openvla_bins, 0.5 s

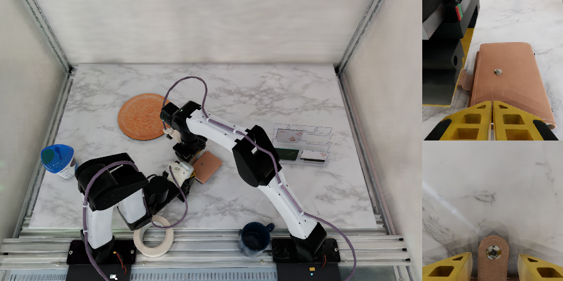R -69 56 1047, -1 52 85, 67 -63 39, 35. L -65 107 996, 60 -46 66, 77 55 -32, 0. Camera 944, 1 -51 -86

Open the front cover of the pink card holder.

128 128 128 128 128 128 98 128 128 128 128 128 128 0
